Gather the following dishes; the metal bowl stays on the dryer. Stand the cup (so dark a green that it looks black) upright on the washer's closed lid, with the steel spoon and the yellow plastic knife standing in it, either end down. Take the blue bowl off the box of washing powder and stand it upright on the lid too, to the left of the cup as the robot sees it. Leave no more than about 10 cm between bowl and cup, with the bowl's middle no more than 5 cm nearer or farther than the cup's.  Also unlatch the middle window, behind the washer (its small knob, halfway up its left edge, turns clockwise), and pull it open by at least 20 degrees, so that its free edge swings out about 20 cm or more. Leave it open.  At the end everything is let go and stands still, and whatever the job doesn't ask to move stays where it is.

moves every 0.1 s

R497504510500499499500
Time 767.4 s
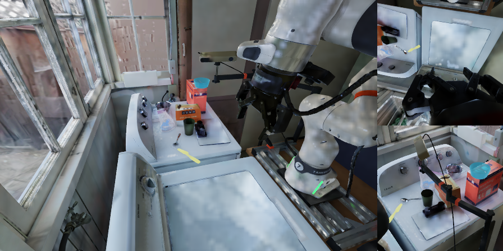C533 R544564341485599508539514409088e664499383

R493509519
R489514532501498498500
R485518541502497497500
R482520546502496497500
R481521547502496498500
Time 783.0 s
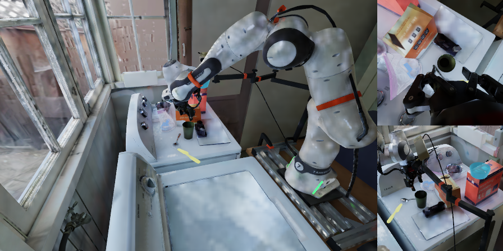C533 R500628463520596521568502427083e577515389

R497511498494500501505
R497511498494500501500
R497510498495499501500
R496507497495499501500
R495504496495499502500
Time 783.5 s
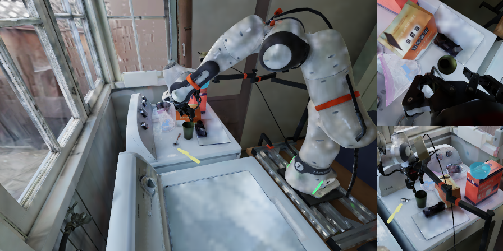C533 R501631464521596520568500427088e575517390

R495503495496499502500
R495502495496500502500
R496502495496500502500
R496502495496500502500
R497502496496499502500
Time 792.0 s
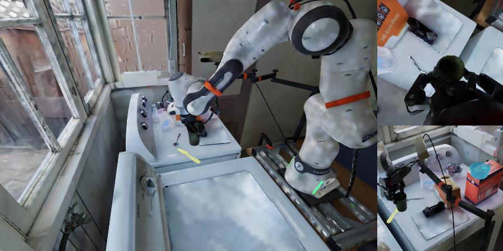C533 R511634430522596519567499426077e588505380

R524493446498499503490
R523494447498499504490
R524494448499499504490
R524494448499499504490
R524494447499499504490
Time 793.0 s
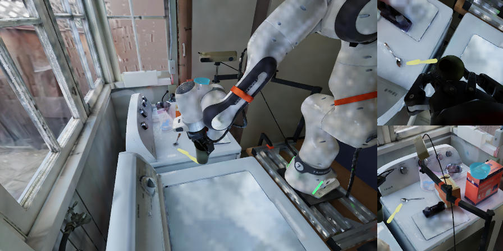C533 R521633395521596518567499426077e601498374

R526494451499499503490
R526494451499499503490
R526494451498499502490
R526495452498499502490
R527496452
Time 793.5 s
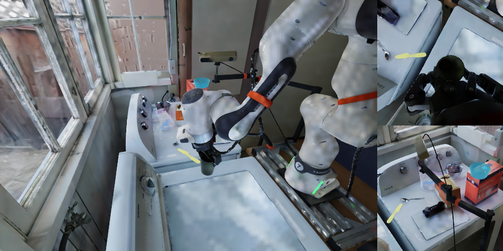C533 R525633380520596519568501426077e605496372

R527497451
R528499451
R527502451497500501490
R527505454497500501490
R523504465496501501490
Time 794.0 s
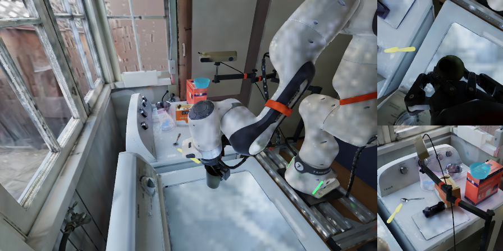C533 R531634362519596522569502428077e607495369

R519511475496501501490
R515516483495502501490
R512521487495502502490
R511520488495502501490
R510520489495502501490
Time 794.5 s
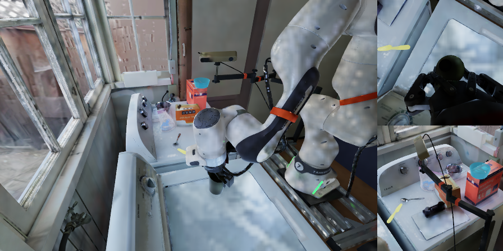C533 R533638359519596521569503428077e607496368

R509518489496502500490
R508516490496502501490
R508515490496502501490
R507515490496501501490
R508515491496501500490
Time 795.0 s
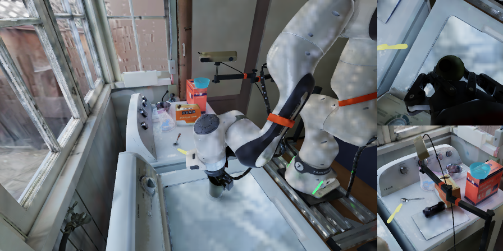C533 R533643359519596521569503428077e603497366

R508514491496501500490
R508511491496502501490
R507508491496502501490
R507505491496502501490
R508504491496502501490
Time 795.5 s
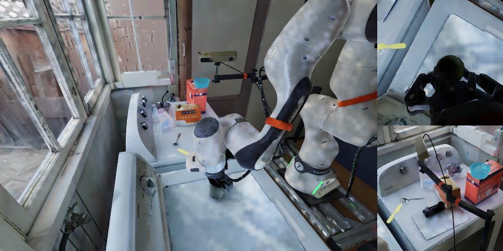C533 R533645359519596521569502428077e602498366

R508504491496502501490
R508504491496501501490
R508503493497501500490
R506501495
R504499498
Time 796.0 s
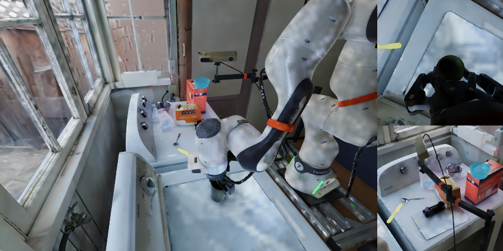C533 R535646356519596518567501426077e602498366

R501498499
R500497501
R500497501
R500497501
R500497501
R500497501
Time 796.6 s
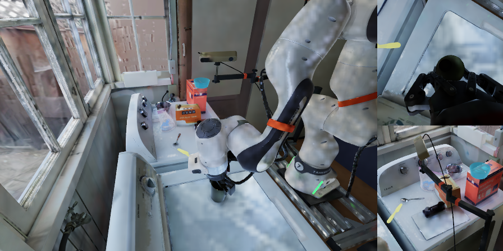C533 R535647356519597518568500426077e602498365

R500497501
R501498501
R501499502
R502500502
R501500501
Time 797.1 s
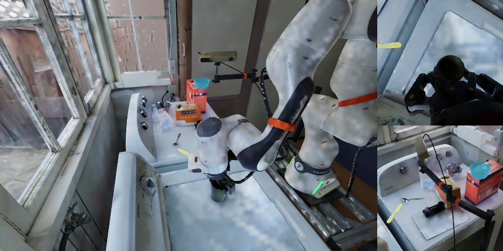C533 R535646356519597518568500427077e602498366

hold
hold
hold
R500500500500500500514
R500500500500500500512
R500500500500500500512
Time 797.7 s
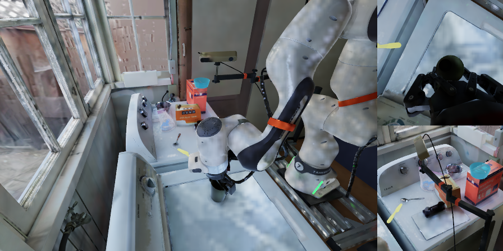C533 R535646356519597518568500427085e602497366

R500500500500500500508
hold
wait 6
R498490498
R496480496
R495469499
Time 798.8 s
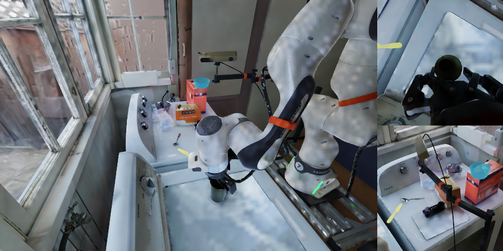C533 R535644356518597518568500426088e604497367

R493460501500501501500
R492461513501502501495
R493464525501503502495
R494471537502503502490
R494477546502503502495
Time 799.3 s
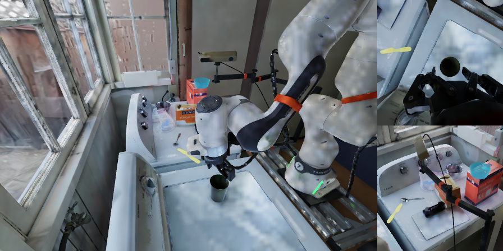C533 R533631361517597516565501424081e613494371

R496481551503503502490
R498483554504502502495
R499484554505502503488
R499483554505502503493
R500483554505502503488
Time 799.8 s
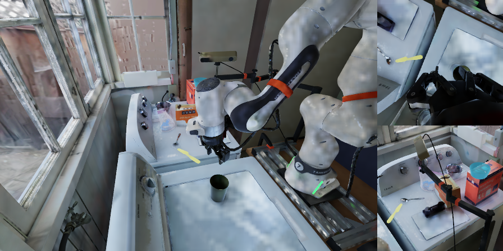C533 R532625378515598515561503421067e619493375

R500483555505502503494
R500484555505502502489
R500484555506502502494
R500484555506502502490
R499484555506502502495
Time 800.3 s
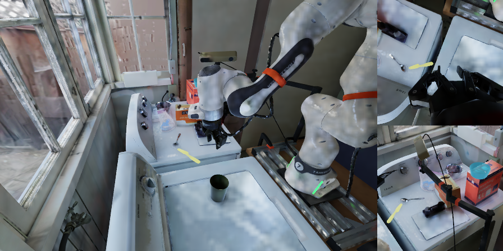C533 R532620395512598516557506418053e624492379

R499483556505502502489
R498483557505502502493
R496482558506503503489
R494481558506503503495
R493481558506502502500
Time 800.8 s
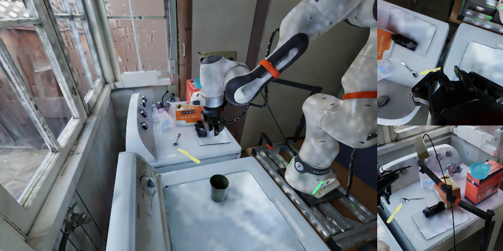C533 R533616412510598515553508416040e627492381

R493481559506502502500
R493482560507502502500
R494482560507503502500
R494483560507503502500
R493483561507503502500
